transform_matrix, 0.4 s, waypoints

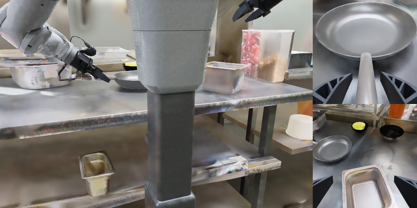R 255 -404 590, 75 33 -57, 39 -92 -3, 89. L 490 91 351, 10 -78 -61, -99 -12 0, 53. Camera -618 240 575, 90 -31 -29, -32 -95 0
right matrix: 0.534 0.387 0.752 0.255 0.197 -0.922 0.335 -0.404 0.822 -0.031 -0.568 0.590; gripper: 0.089
left matrix: 0.074 -0.992 0.098 0.490 -0.609 -0.122 -0.784 0.091 0.790 -0.001 -0.614 0.351; gripper: 0.053

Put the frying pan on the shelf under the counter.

left matrix: 0.078 -0.992 0.097 0.489 -0.612 -0.124 -0.781 0.089 0.787 0.001 -0.617 0.348; gripper: 0.000
